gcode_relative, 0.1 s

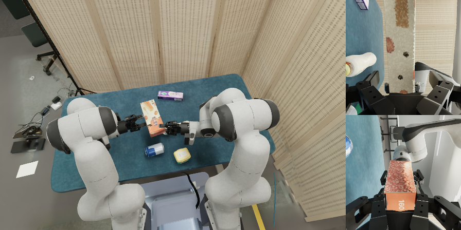R 402 40 187, 14 99 -1, 0 0 100, 39. L 464 142 188, 24 -97 3, -2 3 100, 85. Camera -168 11 1176, 55 -3 -83, -9 -100 -2

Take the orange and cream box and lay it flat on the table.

T1 G91 G1 X0.0 Y0.0 Z0.0 A0.0 B0.0 C0.0 S0.0
T2 G91 G1 X1.5 Y-2.8 Z0.1
